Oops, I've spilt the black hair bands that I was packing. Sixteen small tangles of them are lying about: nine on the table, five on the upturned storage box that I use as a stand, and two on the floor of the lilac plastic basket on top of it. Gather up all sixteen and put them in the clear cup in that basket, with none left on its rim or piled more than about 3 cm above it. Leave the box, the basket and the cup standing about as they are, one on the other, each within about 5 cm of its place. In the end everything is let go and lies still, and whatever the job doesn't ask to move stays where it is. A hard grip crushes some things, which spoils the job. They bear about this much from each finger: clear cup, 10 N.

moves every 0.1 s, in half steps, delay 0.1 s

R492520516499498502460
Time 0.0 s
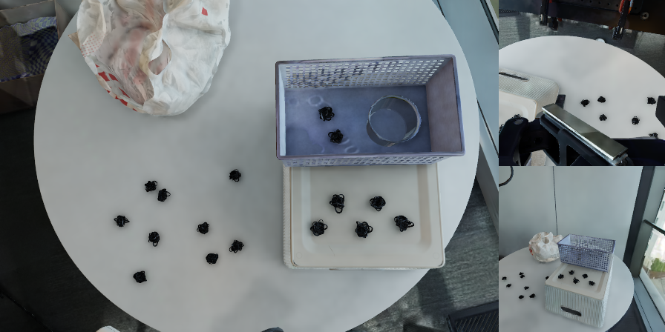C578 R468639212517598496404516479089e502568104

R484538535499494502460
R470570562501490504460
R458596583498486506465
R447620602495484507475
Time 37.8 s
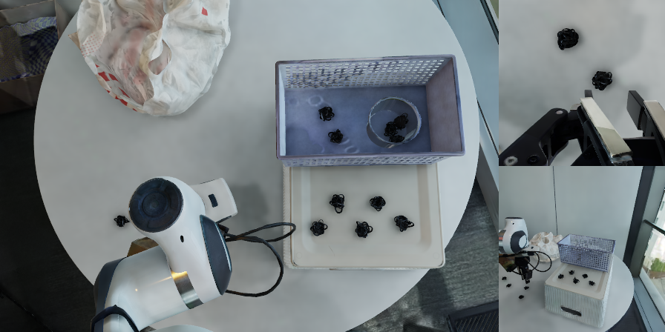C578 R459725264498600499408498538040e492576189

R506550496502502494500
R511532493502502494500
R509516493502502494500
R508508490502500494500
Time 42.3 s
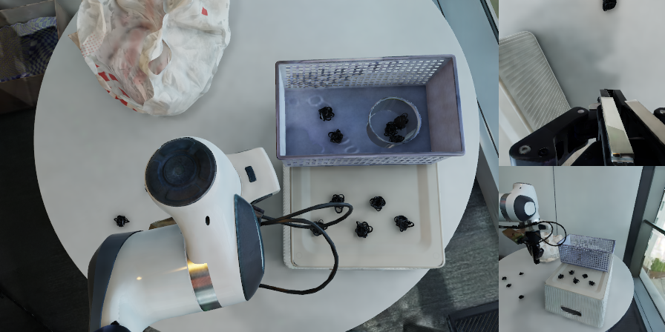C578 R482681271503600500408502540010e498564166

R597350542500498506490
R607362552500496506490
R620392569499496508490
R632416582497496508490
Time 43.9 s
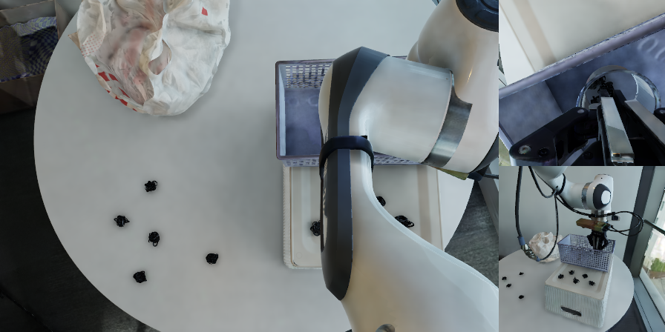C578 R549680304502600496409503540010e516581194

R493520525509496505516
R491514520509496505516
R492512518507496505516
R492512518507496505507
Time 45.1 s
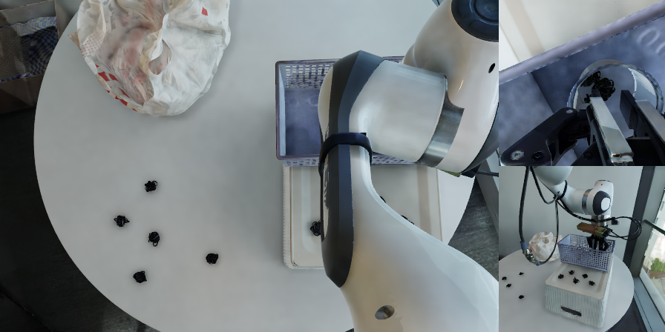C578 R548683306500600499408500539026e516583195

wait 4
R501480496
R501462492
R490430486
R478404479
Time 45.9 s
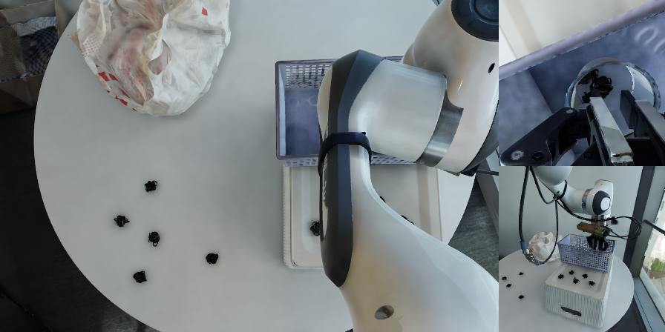C578 R548680307500600501408500538026e516582194

R459386467
R442380459
R426390445496504501514
R416404431496504501514
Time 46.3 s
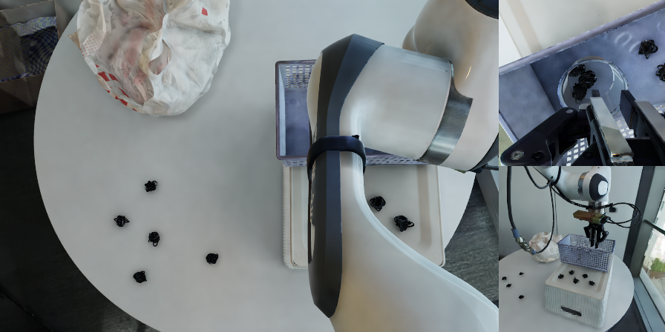C578 R542664305500600502407499537028e513576188

R405430408496506501511
R401450389496506501500
R397478371496506499500
R396496360496506499500
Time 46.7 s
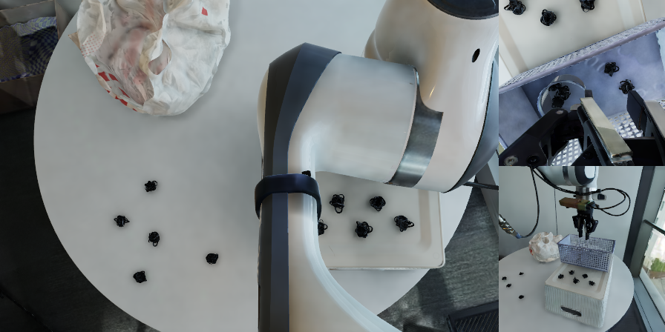C578 R527655296499600501407499537040e508569178

R394522361497504497500
R397542364
R397570377501504496500
R398590386501506496500
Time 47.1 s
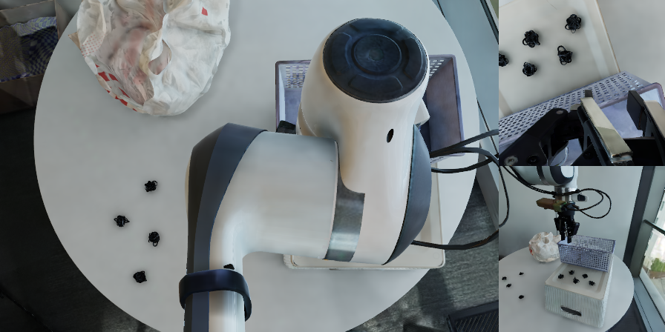C578 R510660280498600499407499537040e504563165

R400608397501506496500
R399620407501506496500
R400628416
R402632421
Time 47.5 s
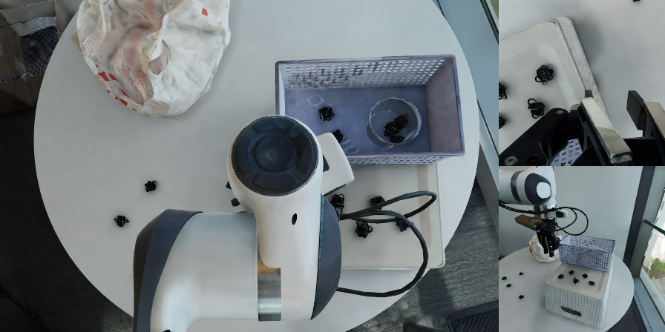C578 R494677267499600499407499537040e500562159

R405634427
R409636434
R413640440
R417644446
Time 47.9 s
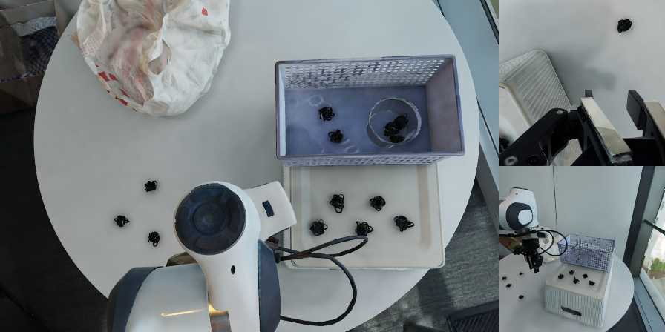C578 R479697257499600500408499538040e498563163

R427642453
R432640457
R442630467
R448620473
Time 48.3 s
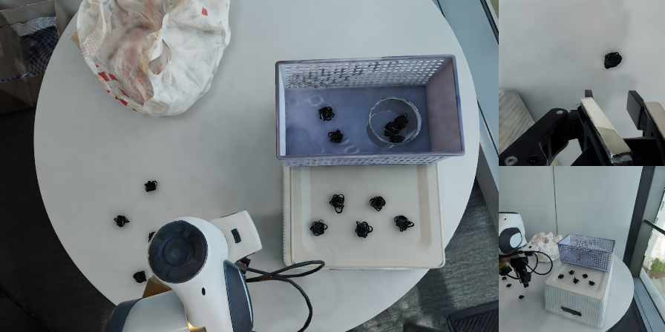C578 R468716250499600500408499538040e495567174

R467598484
R483580494
R496554501
R501536503
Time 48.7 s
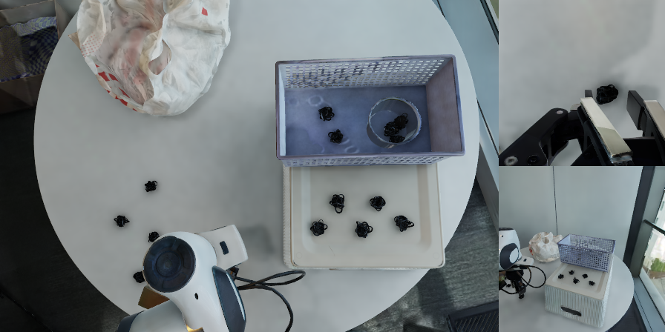C578 R464729247499600500408499539040e493572183

R501520504
R499512504
R497506503
R496506505
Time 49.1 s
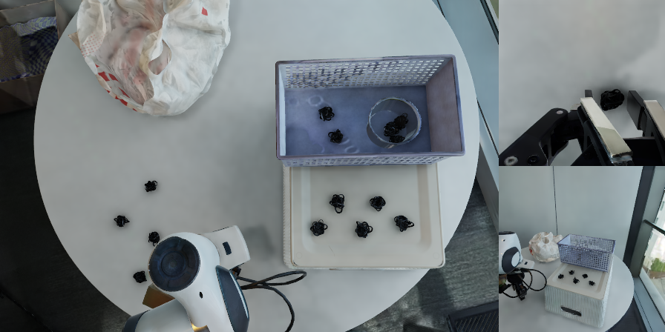C578 R465731247499600500408499539040e492574186

R497506503
R497506503
R497506503
R497506501
R497504501
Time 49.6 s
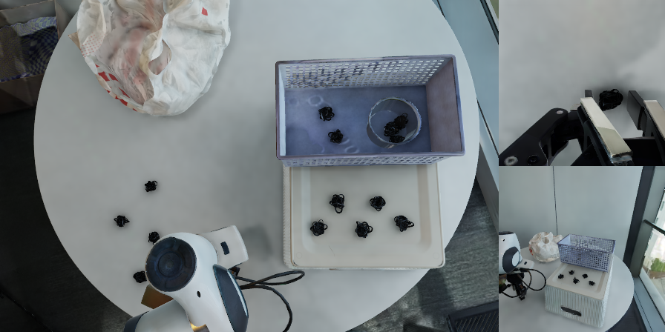C578 R464732248500600500408500539040e492574186

hold
hold
hold
hold
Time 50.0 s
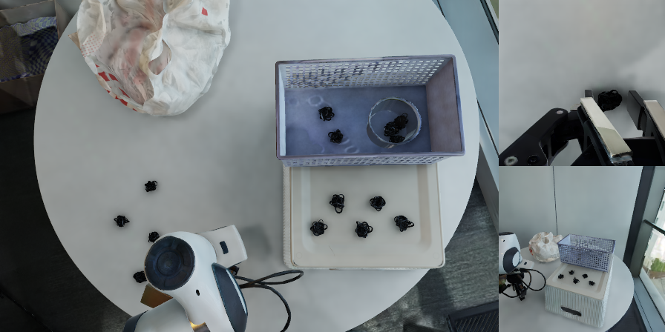C578 R464732248500600500408500539040e492575187

hold
R503498499500500500460
R503498499500500500460
R503498499500500500464
R503498499500500500473
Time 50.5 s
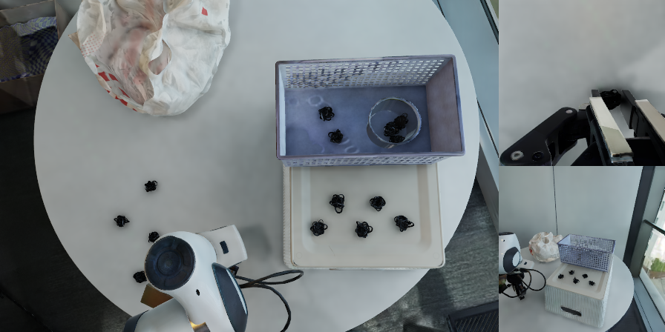C578 R464732248500600500408500539017e492575187

R501498498500500500483
R501498498500500500484
R501498498500500500484
R501482498500500500484
R501466498
R514434507
R530404512
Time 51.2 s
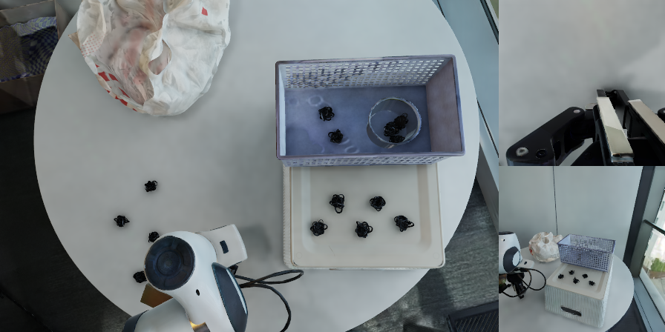C578 R464730249500600501408500539016e493573184

R551374518
R567354526
R582342531
R590336534
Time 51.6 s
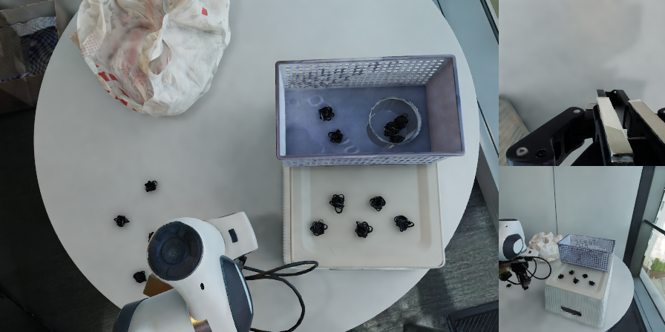C578 R473713255501600502408500540016e496567174

R598336536497496503490
R601338539497496503490
R606344541494496504490
R608350544494496504490
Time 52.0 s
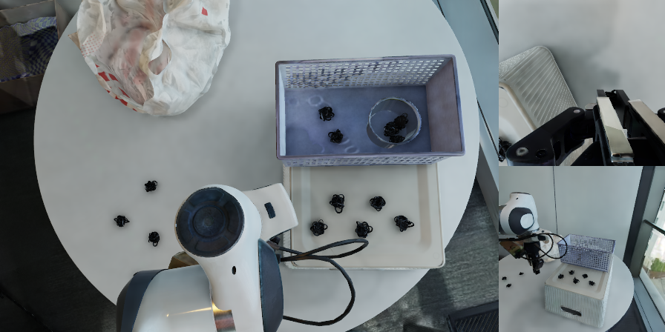C578 R489689263502600502408501540016e499562161

R607358550494496506490
R606364554495496507490
R605376562495496507490
R605386569495496507490
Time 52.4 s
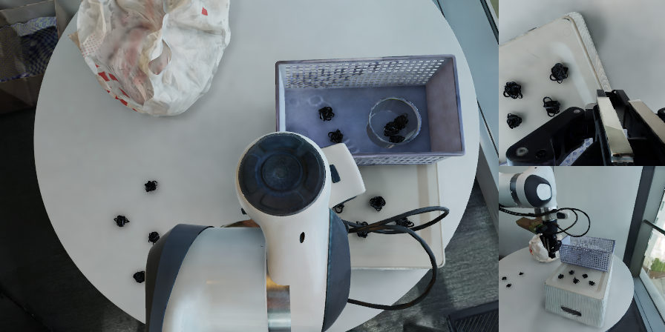C578 R508668271503600502409502540016e502561158

R606408579494496506490
R605428594493496508490
R602464608493496508490
R602490620493494508490
